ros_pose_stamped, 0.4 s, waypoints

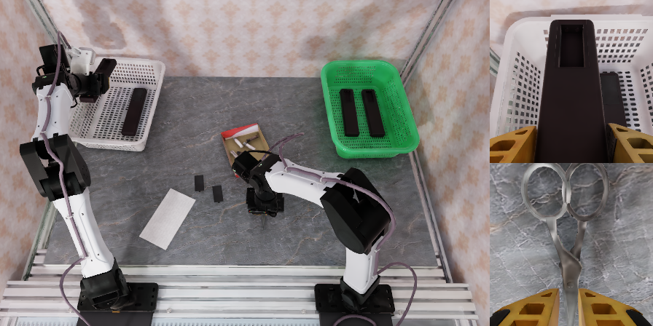R 232 -77 27, -2 -1 -100, -6 -100 1, 10. L 604 438 164, 71 -9 -70, -10 -99 2, 47. Camera -140 -20 981, 49 0 -87, 1 -100 0
right_pose: {position: {x: 0.2317, y: -0.0767, z: 0.0271}, orientation: {x: 0.999, y: -0.032, z: -0.009, w: 0.005}}
right_gripper: {position: 0.0097}
left_pose: {position: {x: 0.6044, y: 0.4385, z: 0.1642}, orientation: {x: 0.920, y: -0.043, z: 0.388, w: 0.031}}
left_gripper: {position: 0.0469}

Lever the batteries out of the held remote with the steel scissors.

right_pose: {position: {x: 0.2326, y: -0.0758, z: 0.0291}, orientation: {x: 0.999, y: -0.032, z: -0.006, w: 0.003}}
right_gripper: {position: 0.0000}
left_pose: {position: {x: 0.6079, y: 0.4451, z: 0.1606}, orientation: {x: 0.919, y: -0.039, z: 0.392, w: 0.024}}
left_gripper: {position: 0.0013}
